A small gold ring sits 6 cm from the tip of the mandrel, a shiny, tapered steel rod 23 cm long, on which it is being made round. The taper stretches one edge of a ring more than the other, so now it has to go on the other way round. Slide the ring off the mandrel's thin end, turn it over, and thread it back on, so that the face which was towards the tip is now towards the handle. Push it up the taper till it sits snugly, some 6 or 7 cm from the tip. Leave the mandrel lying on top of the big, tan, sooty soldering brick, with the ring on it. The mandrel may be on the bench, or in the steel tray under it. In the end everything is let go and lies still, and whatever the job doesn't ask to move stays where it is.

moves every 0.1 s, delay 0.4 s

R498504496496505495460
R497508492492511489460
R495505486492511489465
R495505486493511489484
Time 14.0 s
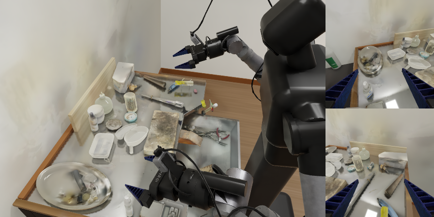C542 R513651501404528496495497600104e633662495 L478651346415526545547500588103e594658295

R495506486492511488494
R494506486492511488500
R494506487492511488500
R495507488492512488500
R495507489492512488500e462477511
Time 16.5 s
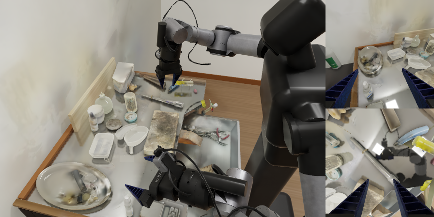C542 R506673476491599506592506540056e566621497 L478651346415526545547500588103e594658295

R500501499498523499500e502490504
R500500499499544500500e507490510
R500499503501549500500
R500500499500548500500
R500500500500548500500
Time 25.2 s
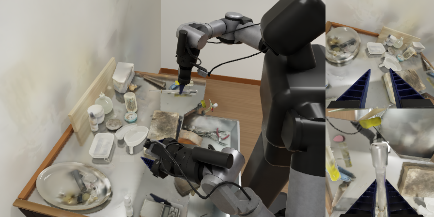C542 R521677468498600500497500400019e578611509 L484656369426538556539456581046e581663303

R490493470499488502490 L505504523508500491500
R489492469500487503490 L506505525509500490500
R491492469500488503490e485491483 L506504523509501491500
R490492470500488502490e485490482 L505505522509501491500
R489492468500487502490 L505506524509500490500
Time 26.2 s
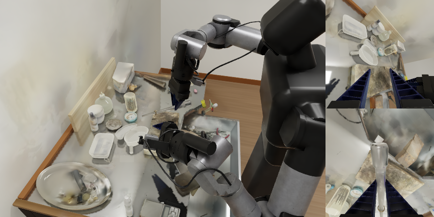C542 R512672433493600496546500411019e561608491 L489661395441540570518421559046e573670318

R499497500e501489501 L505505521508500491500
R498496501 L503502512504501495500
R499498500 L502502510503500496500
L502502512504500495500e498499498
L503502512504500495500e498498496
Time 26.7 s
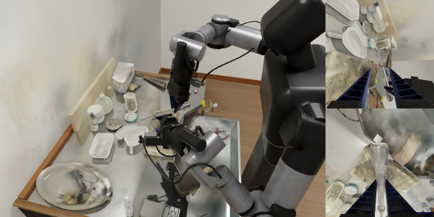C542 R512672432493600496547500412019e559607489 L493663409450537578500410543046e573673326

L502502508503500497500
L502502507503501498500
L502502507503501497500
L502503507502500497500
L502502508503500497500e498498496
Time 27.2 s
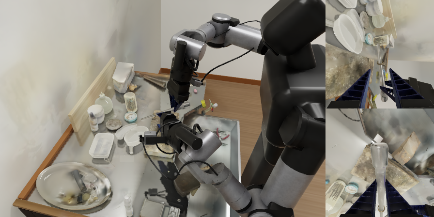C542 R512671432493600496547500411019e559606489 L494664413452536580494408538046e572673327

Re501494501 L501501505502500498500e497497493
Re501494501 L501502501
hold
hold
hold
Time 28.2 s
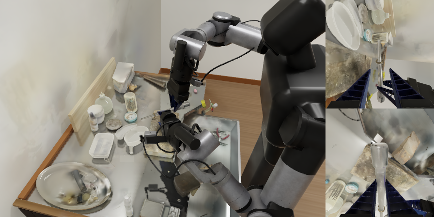C542 R512671432493600496546500411019e559604489 L494665418454534582490406533039e571673328

L498501504501500499478e495497495
L500501500500501500489
L500500500500500500490
L500500500500500500490
hold
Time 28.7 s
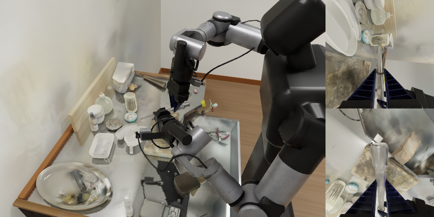C542 R511671432493600496546500411019e559604489 L490668424454534582489406533020e568673331

L496500498
L492500496
L482499490
L476498487
L473498486
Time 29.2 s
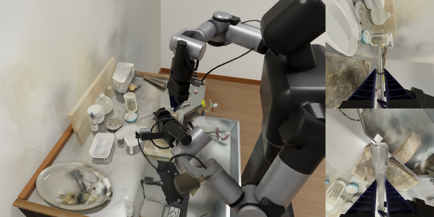C542 R511671432493600496546500411019e559604489 L490668424455534583489406532020e567672330

L477498488
L481498489
L489499493
L490500495
L490499495
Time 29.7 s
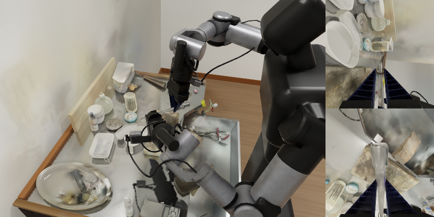C542 R511671432493600496546500411019e559604489 L480668419455534583490406533020e561669329

L489498494
L492499495
L493500495
L492500495
L492499495
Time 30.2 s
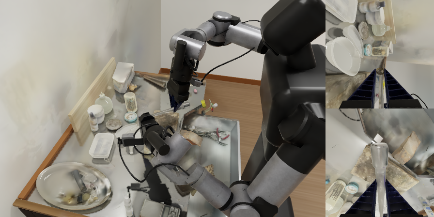C542 R511671432493600496546500411019e559604489 L474667416455534583489406532020e558667328

L494499496
L497499498489507519490
L498500499479515537490
L500499500477517542490
L500499500477518542490
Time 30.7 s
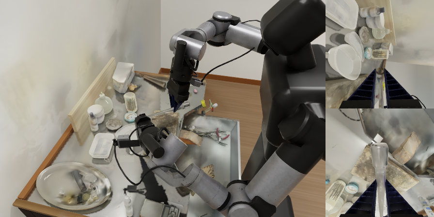C542 R511671432493600496546500411019e559604489 L471667414455534583489406532020e556665327

L501500500477518543490
L500499500477517543490
L501500501477517542490
L501500500476517542490
L501500500476518542490
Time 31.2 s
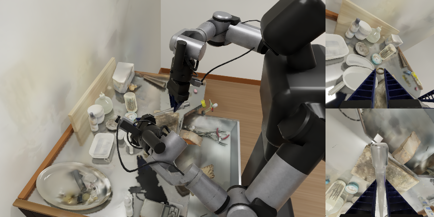C542 R511671432493600496546500411019e559604489 L471667414454534582558441556020e554661322

L501500501477518542490
L501500501477517542490
L501500501477517542490
L501499501477518542490
L501501500477518542490e470421467
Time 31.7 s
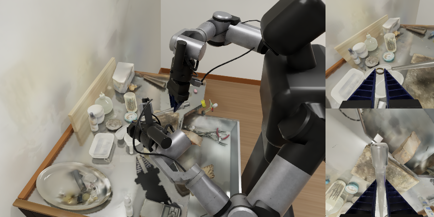C542 R511671432493600496546500411019e559604489 L471667414454534582588528537020e551655315

L502504498474518544490e476432482
L504504500474518543490
L504502502486511523490
L501501500497503505490
hold
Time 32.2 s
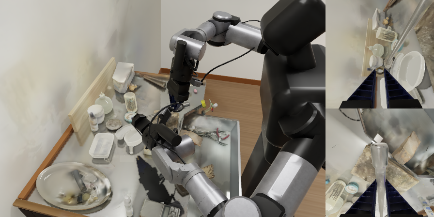C542 R511671432493600496546500411019e559604489 L470666414453533582540591487020e545636304

hold
hold
hold
L504499502502500497490
L509500505504501493490
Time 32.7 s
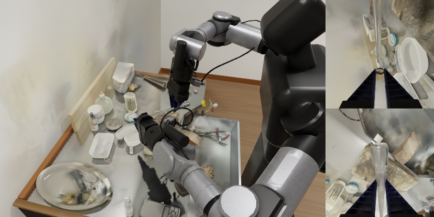C542 R511671432493600496546500411019e559604489 L471667414455534582511594467020e542627303

L511500507503501494490
L510500505501501497490
L507500504e499496500
L506500504
L507501504
L506500503
L506500504
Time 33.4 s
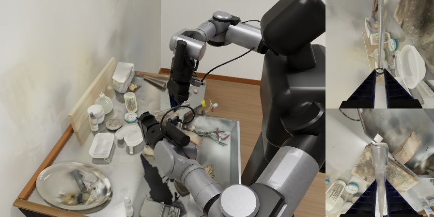C542 R511671432493600496546500411019e559604489 L475667416458534584518594471020e542627303

L507500504
L507500504e499498500
L504500502e498495501
hold
hold
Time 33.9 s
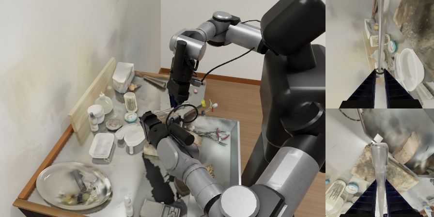C542 R511671432493600496546500411019e559604489 L477667417458534584517594470020e542627303

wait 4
L511501506
L519501510
L519501511
L515501508
L513501507
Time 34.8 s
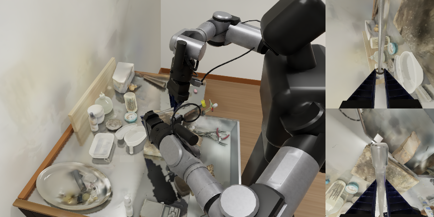C542 R511671432493600496546500411019e559604489 L479668418457534584517594470020e542628303

L512500507
L509500506
L508500505
L506501503
L505501503
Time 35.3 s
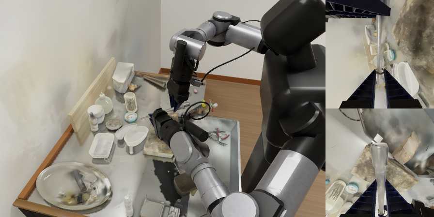C542 R511671432493600496546500411019e559604489 L486668422458534584517594470020e544633303

L506500503
L507500504
L506500504
L505500504
L505500503
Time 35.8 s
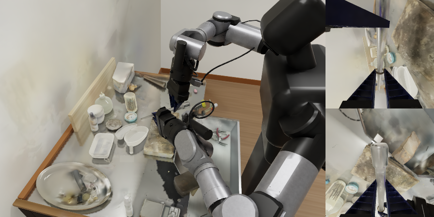C542 R511671432493600496546500411019e559604489 L489668424458534584517594470020e545636304

L504499503
L504499503
L504499503
L503499503
L503499502
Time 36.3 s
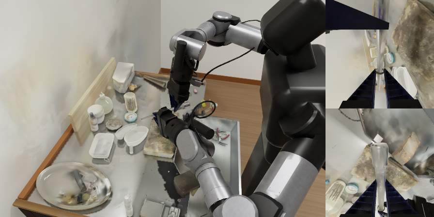C542 R512671432493600496546500411019e559604489 L491669424457534584517594470020e545637304

L502499502
L502499502
L502500501
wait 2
L500499501500500500517
L500499501500500500517
L499500499500500500512
R502500501 L495503496
R502500501 L495503496
L497502498
L498501498
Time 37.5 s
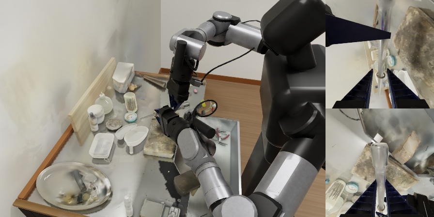C542 R511671432492600496546500411019e560604490 L492668426459533585517594471035e545638304

L499500499
hold
L506495488
L512489476
L515484471
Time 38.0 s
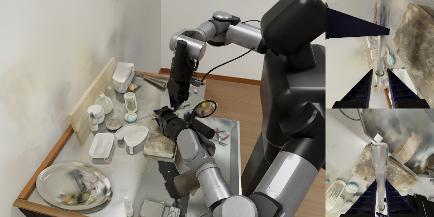C542 R511671432493600496546500411019e560604490 L491668425458534584517594471035e546637303

L516482473
L515483475
R498503500501495500490 L515483476
R496505500501490500490 L515482474
R495507499501488499490 L515482473
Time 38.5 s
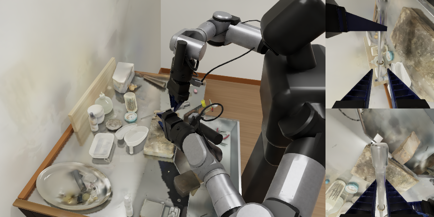C542 R512671432493600496546500411019e559604489 L496663413458534584518594471035e552629294

R497505500501494499490 L509489484
R496507499501491499490 L504497496
R494509499501484499490 L502499501
R493510499501483499490
R493510499501484499490
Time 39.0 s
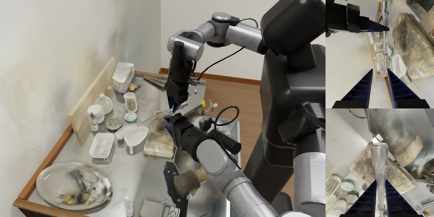C542 R510672432494600497558501418019e558605488 L502656401458534584518594471035e561617285

R494511499501483498490
R494511499501483498490
R493511499502483499490
R493511499502483499490
R493510500502483498490
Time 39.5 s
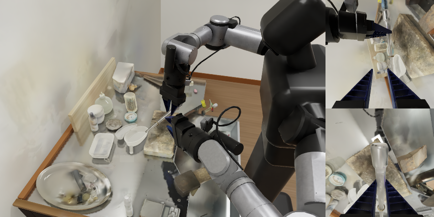C542 R507677432496600497581502441019e556607484 L503655401458534584518594471035e562616284

R493509500502483499490
R494510500501486499490
R495511500501488499490
R496511500501493499490
R498510500501496500490
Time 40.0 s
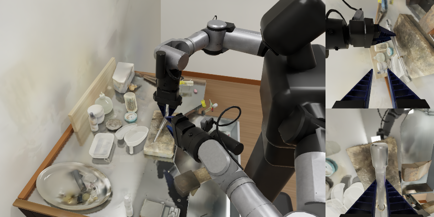C542 R504681431499600499595501468019e554609479 L503655401458534584517594471035e562616284

R498508500
R499508500
R500509500
R500509501
R500507500
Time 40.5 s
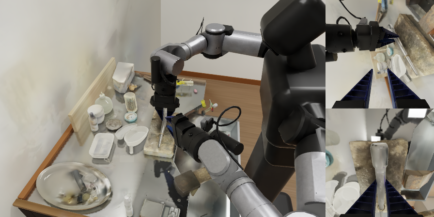C542 R502685431500600501599500483019e553611475 L503655402458534584517594471035e562616284

R500504500
R500502500
hold
hold
hold
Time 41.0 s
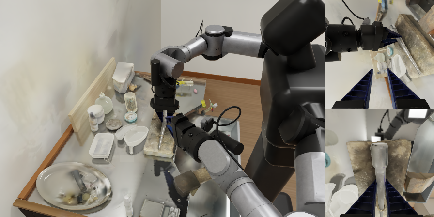C542 R502688431500600501599500484019e553613475 L503655402458534584517594471035e562616284

hold
hold
hold
R500501500500500500532
R500501500500500500532
R500500500500500500525
R500500500500500499507
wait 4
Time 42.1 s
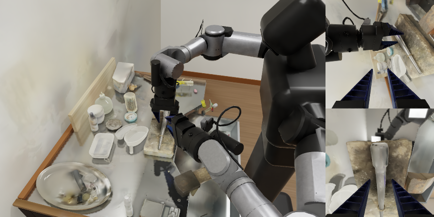C542 R502689431500600501599500484049e553613475 L503655402458534584517594471035e562616284

hold
R500490500
R500480500
R499468500
R499463501
R498458500
R499456500
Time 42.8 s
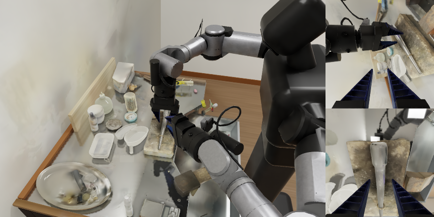C542 R502685431501600501599499484050e552610474 L503655402458534584517594471035e562616284

R498473500
R498492501
hold
hold
hold
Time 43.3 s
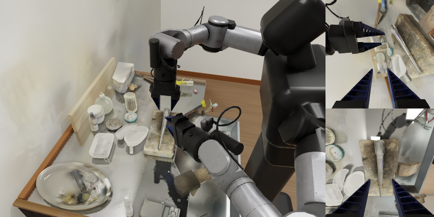C542 R502666430500600501599500484050e552602474 L503655402458534584517594471035e562616284

hold
hold
hold
hold
hold
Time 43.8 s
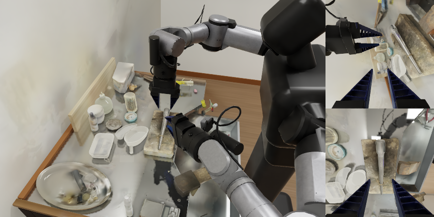C542 R502666431500600501599500484050e552602473 L503655402458534584517594471035e562616284

hold
hold
hold
hold
hold
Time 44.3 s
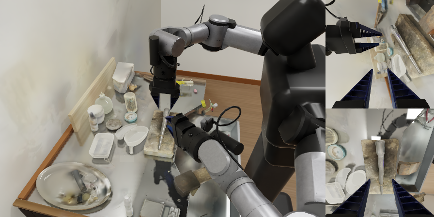C542 R502666431500600501599500484050e552602474 L503655402458534584517594471035e562616284

done
